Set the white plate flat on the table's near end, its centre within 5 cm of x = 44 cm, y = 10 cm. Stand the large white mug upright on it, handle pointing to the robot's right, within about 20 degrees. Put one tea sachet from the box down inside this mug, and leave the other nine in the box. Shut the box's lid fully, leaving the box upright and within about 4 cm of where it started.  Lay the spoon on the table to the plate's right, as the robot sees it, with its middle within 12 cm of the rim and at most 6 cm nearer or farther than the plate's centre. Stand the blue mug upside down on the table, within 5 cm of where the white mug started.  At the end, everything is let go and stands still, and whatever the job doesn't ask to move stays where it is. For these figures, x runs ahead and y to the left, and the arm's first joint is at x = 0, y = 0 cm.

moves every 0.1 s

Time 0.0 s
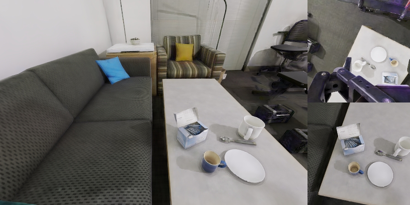C533 R600436278525597495410522463088e626377171

R500511504500501501492
R500521508501503501492
R499545517502506502493
R499564525503509504500
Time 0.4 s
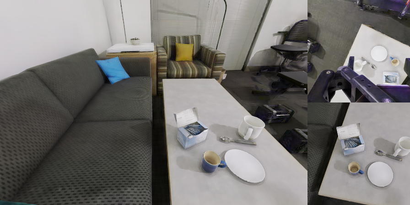C533 R600440280525597495409522464080e626376172

R499580530503511505500
R499588531503512505500
R499590532503513505500
R498589532503513505500
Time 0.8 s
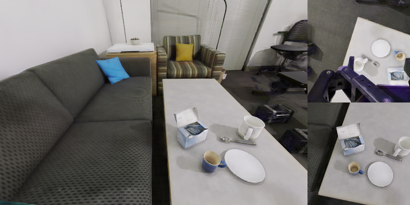C533 R599465289521598496405519474080e623374180

R498588532503513505500
R498587533504513505500
R498587534504513505500
R499588534504513504500
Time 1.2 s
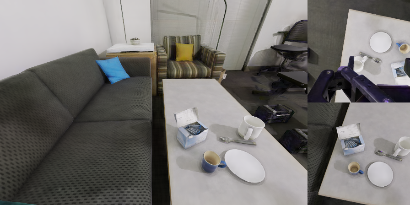C533 R598491298515599498402515486080e620372197

R499588535504513503500
R499589536504513503500
R499590537504512503500
R499591539504512503500
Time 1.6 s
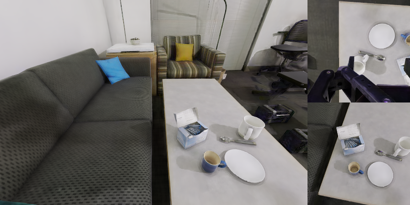C533 R598517306511599501401511499080e617375221

R498591543505513503500
R497592545505513502500
R495592546505512502500
R492592547505511502500
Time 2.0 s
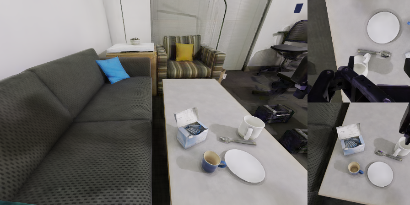C533 R598546317508600504401507513080e614390249

R489592550506506502500
R488591552507503502500
R486590554508500502500
R485590556509499502500
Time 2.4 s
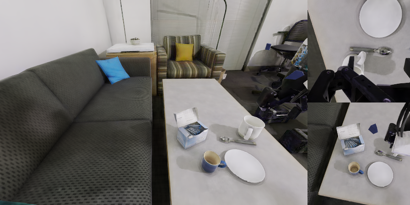C533 R594571329504599510402503517080e608412267

R486592551508499501500
R488595545507499501500
R491595533506499501500
R494593525504500500500
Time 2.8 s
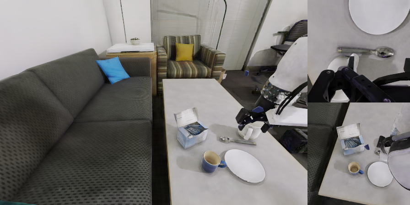C533 R591597337503599514401500516080e604437277

R497581519504500500500
R498567517504500500500
R498552516504500500500
R498542515503500499500
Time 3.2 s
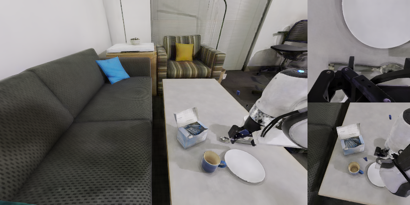C533 R591617339502599514401500516080e604457279

R498533514
R499528512
R499519509
R500512508
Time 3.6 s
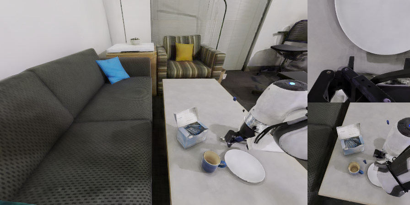C533 R591624340502599516401499516080e604465278

R500506507
R501502506
R501501505
R502501503
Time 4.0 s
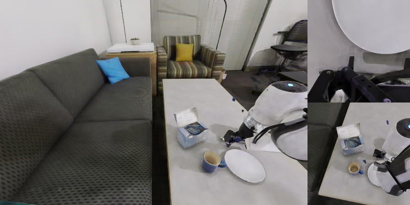C533 R590625341502599517401499516080e604467278

R502502502
R501502501
hold
hold
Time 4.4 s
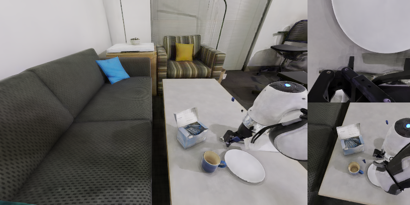C533 R590625342503599517401500516080e603467277

hold
hold
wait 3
R496500499500497501500
R492501499500494501500
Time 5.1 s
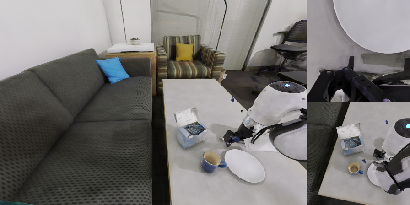C533 R591626342503599517401501514080e603468277

R489502499500493501500
R487503499500492501500
R488503494500494501500
R491502490500496501500
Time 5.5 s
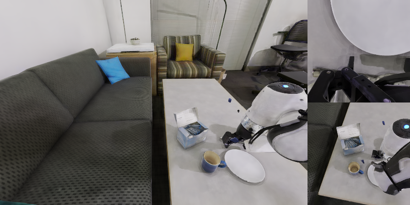C533 R588626341502599517400501509080e603468277

R493501486
R495499483
R496497480
R498495478
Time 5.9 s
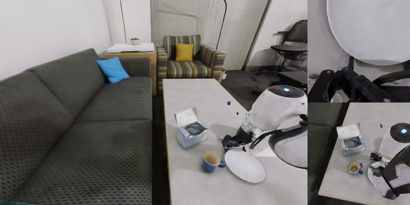C533 R587628338502599516400501506080e601468276

R498493476
R499492475
R498491474
R498490473
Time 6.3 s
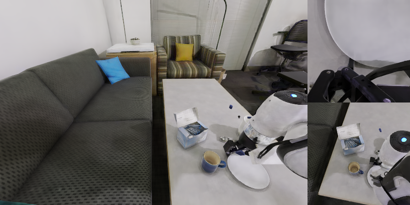C533 R587628333501599517400501505080e599468276

R498489472
R498489471500503501500
R498489472500503501500
R499489474499503501500
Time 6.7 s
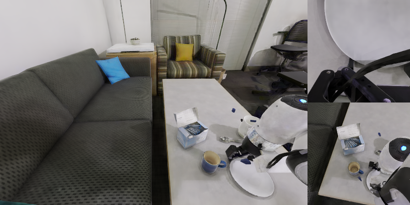C533 R586628327501598518400501504080e595467275

R499489480499503501500
R500489485499503501500
R500489490500503501500
R500489492
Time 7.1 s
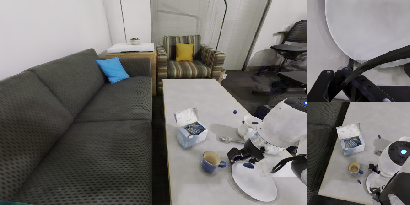C533 R586628324502599517400501505080e594466274

R499489493
R498489493
R499491494
R499493495
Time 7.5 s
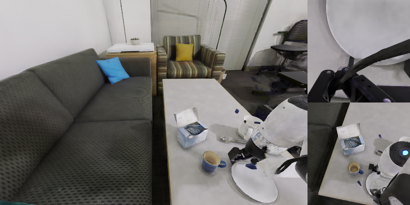C533 R586626323501598517400500507080e593464274

R500496497
hold
hold
R500502501
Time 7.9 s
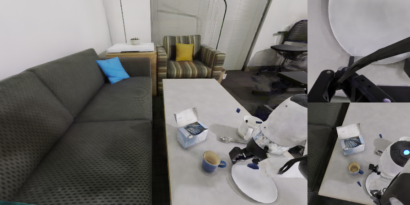C533 R586625322501599517400500507080e592462274

R499502501
R499502501
R499502501
R499502501
R499502501
R499502501
R500502501
R500494506
R500486511
R501468511
R502452509
R504431502
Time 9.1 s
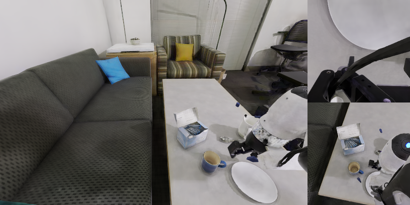C533 R585618326501598519400499507080e593457275

R506416495
R518415499495506500460
R530420504493512500460
R548442517491521501463
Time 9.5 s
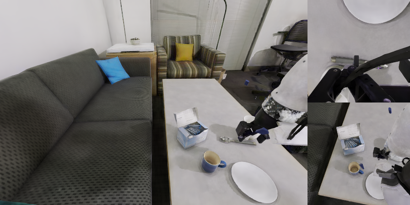C533 R589598331502598518401500514062e597438275

R558463528489528502473
R564481537489533504483
R564493545490535505492
R556500547491535506500
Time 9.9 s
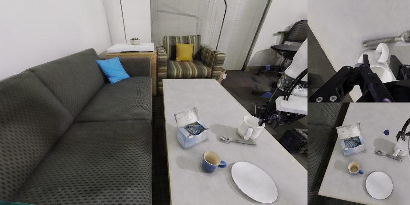C533 R611590342506599508410502544040e614431277

R547504547492534507500
R534513541493527507500
R524520535495521507500
R510526523497513506500
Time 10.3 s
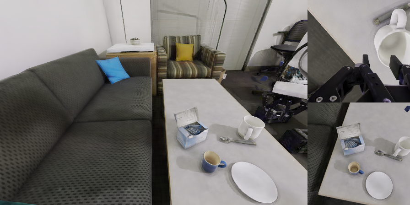C533 R625590354504600502425502566040e624436279

R500529513498508505500
R494524506498504504500
R492516504498503503500
R493508504498502503500
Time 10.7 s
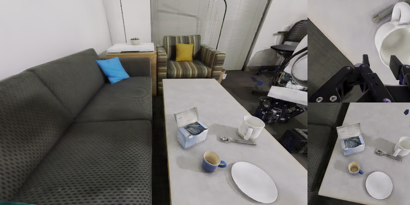C533 R626596355503600502427501568040e626443280

R494503504498502503500
R495502503498502503500
R495502501498502503500
R496502501499501503500
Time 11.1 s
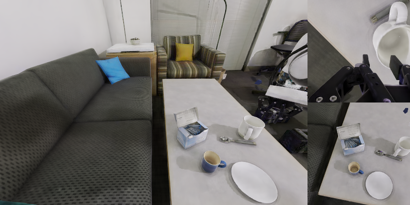C533 R624596356502600501428501570040e626443280

R498503500
R500502500
hold
hold
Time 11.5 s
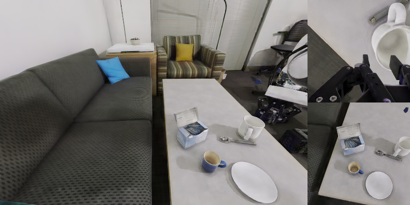C533 R624597356500600500429500570040e627444280

hold
hold
hold
hold
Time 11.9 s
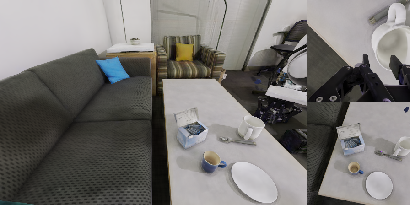C533 R624597356500600500428500569040e627444280

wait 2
R498505497
R497510495500498499500
R496517494
R496523494
R497526498
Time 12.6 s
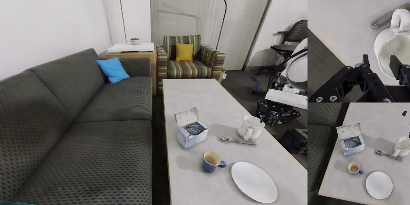C533 R623600353499600498427501569040e627447280

R498528502
R499526505
R500523507502499499500
R500516508503499499500
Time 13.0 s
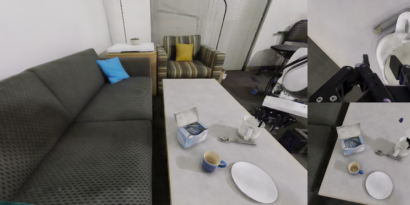C533 R623607353499600498427501568040e626452281

R500509508503499499500
R500505507
R500502506
R499502505502499499460
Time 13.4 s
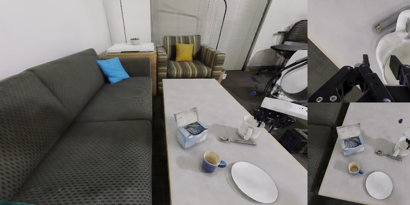C533 R623608354499600498427501568038e626454281

R499502504502499499460
R499502503502499499463
R500502502501499499473
R501501501501500499483
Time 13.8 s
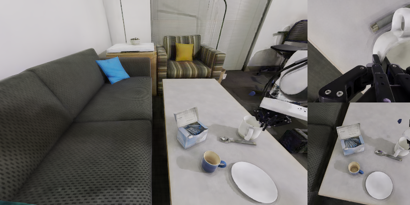C533 R622608355499600500426499568008e626455281

R503501499500500499491
R503502497499500499492
R503502497499500499492
R503502497
R503502497
R503502497
R503502497
R503502497
R503502497
R503502497
R503490497
R503479496
R502455494
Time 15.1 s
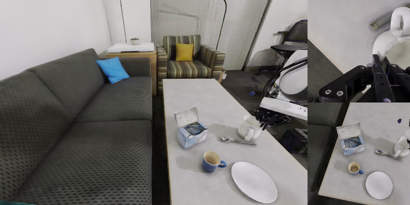C533 R623608355500600501426499567008e626453281

R501432492
R494421486499496500492
R485417479499491501492
R480432473499479501492
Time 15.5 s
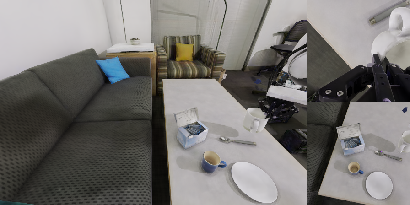C533 R623593355501600501423500564007e625441280

R478448469499469501492
R476463468499462502492
R476472469500459503492
R474477471500458504493
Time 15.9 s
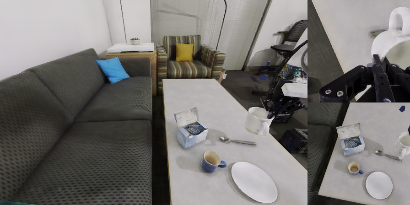C533 R617587347501600499405501532007e625432278

R474478473501457504492
R473477475501457504492
R472476476501456504492
R472476476501456504493
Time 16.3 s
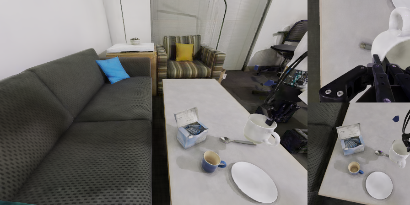C533 R610588340500600498401499489007e627430277

R472476477501456504493
R473476477501457504493
R473476477501457504493
R473476477501456504493
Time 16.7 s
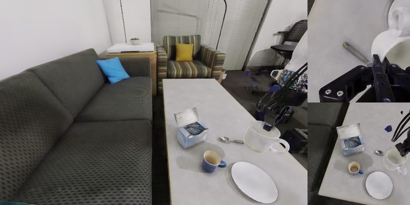C533 R602587333498600496415497448007e629428277

R474476477501456504493
R474476478500456503492
R475476478500456503493
R476477478500456502493
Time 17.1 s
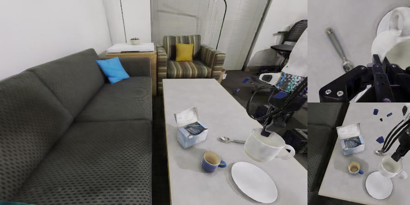C533 R596587327497600495441494419007e629428277

R477477478500456502493
R479479480499456501493
R481480482499456501492
R482485484500459501493
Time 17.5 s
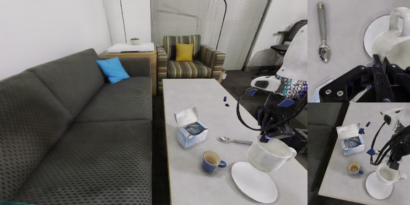C533 R589587320500600492486492401007e629428277

R481491484500462501493
R485509487500474501493
R486525491501485501493
R489528497501492501493
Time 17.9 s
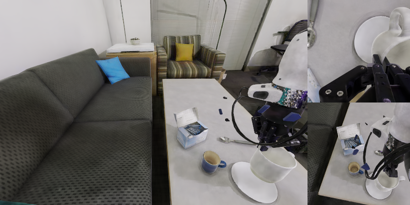C533 R586592314502599490510490401007e627431278

R491526505502495501493
R491513511503497502493
R492501514504498502493
R492492514504498502492
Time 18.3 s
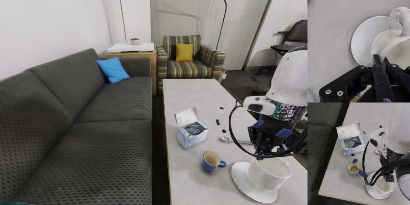C533 R585600313502599489512488401007e626438279

R493488513504498502493
R493487512504498502493
R493487510503498502493
R494488508503498501492
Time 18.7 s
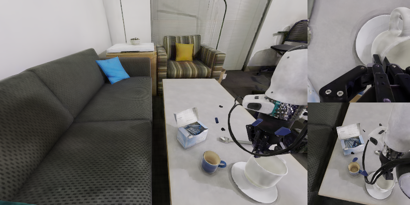C533 R584600315501600491513491401007e626438279

R496489504
R497491502
R499493499
R500496496
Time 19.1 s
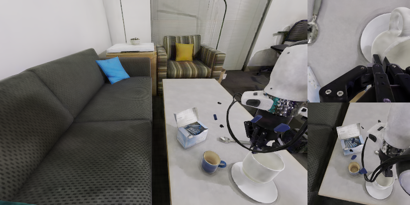C533 R583598317501600493514493401007e625437279

R501498495
R502499495
R501500497
hold
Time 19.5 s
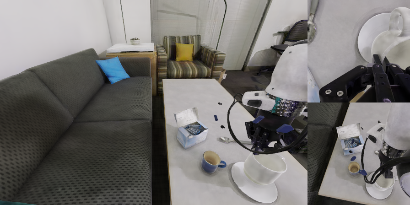C533 R583597316501600492515492401007e625436279

hold
R501500501
R501500501
hold
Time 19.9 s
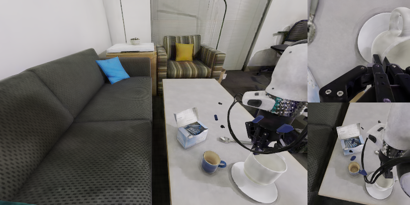C533 R583597316501600492514492401007e625436279

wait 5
R501508501
R501515502
R500522503
R498528503
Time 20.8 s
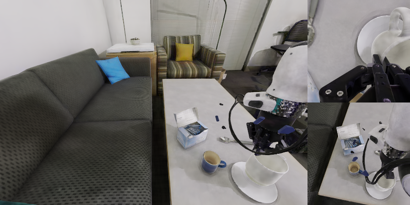C533 R585598316502600492514492401007e625437279

R495529504
R494527505
R493525505
R493522506
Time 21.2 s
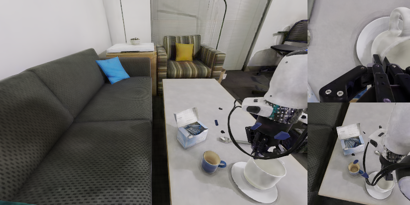C533 R585603315502600491513491401007e625441280

R493518506
R493515505
R494512505501499501533
R494511504501499501533
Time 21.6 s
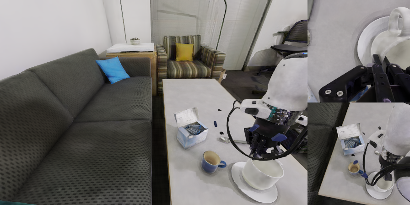C533 R585604316502600492513491401013e625443280

R494510504501499501531
R495511503500499501522
R495511502500499501513
R497510501
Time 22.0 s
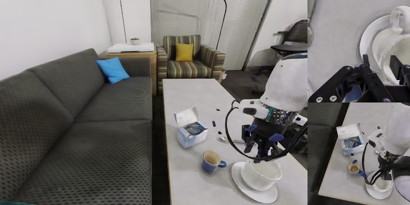C533 R584606317501600492513492401040e624444280

R498508500
R500504500
hold
R501498501
